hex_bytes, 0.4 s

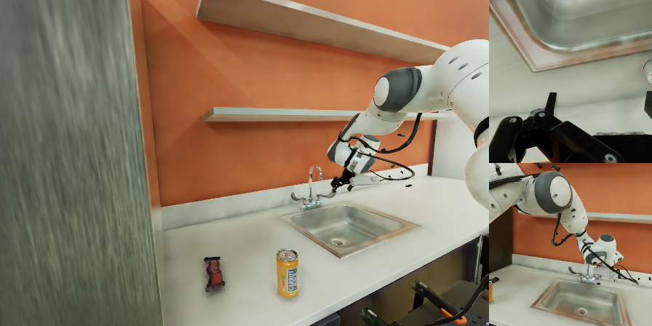R 510 320 1038, -9 84 54, -99 0 -17, 84. Camera 407, -1 14 99, 100 4 0

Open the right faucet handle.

8018017FC800800800000
